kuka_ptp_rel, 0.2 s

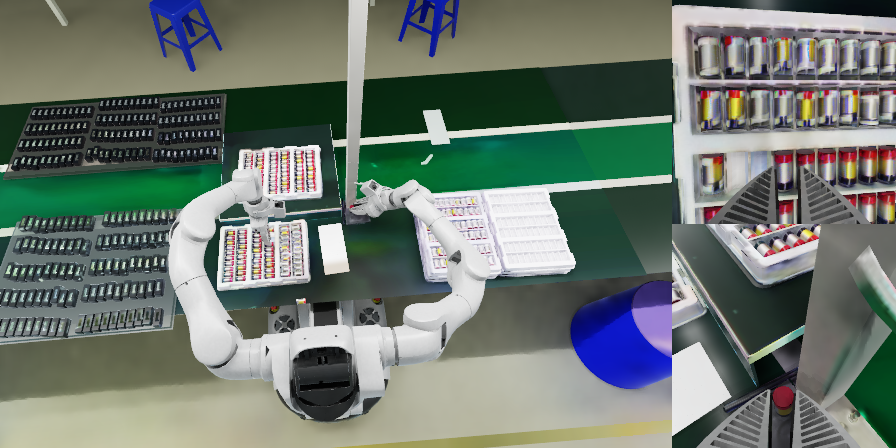R joints -38 -51 -50 -87 34 -43 42, 646 -147 59, 37 54 -76, 83 -56 0, 18. L joints -21 25 137 -71 -49 26 -63, 535 202 48, -15 -3 -99, -99 0 15, 18. Camera -183 -22 1393, 49 -3 -87, -8 -100 -1

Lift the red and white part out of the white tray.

R: PTP_REL {A1 0.38, A2 0.45, A3 -0.15, A4 0.46, A5 -0.01, A6 -0.76, A7 -0.05}
R: GRIP(13.1)
L: PTP_REL {A1 -0.26, A2 -1.12, A3 1.39, A4 0.60, A5 -1.29, A6 -0.22, A7 0.32}
L: GRIP(17.6)
